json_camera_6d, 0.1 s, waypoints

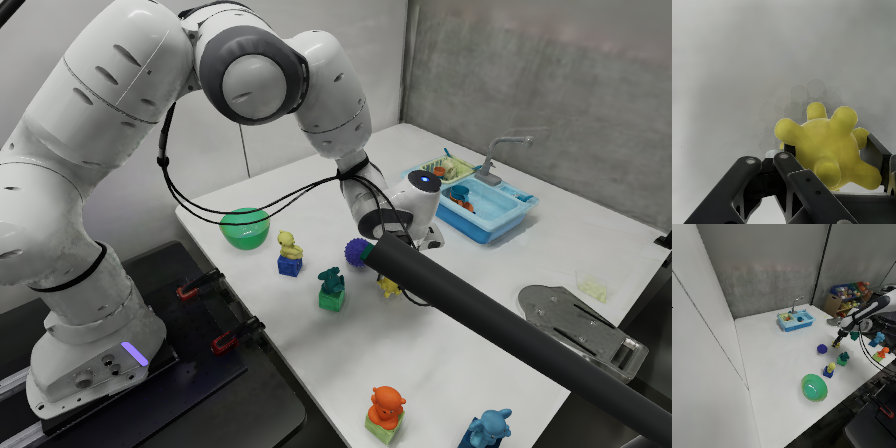R 141 159 934, -10 71 69, -81 -46 36, 55. Camera 752, 0 -78 -63
{"arm": {"position": [0.141, 0.159, 0.934], "rotation": [-0.579, 0.523, -0.625, -0.809, -0.464, 0.361], "gripper": 0.055}}

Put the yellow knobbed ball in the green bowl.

{"arm": {"position": [0.131, 0.089, 0.878], "rotation": [-0.586, 0.520, -0.621, -0.804, -0.468, 0.366], "gripper": 0.015}}
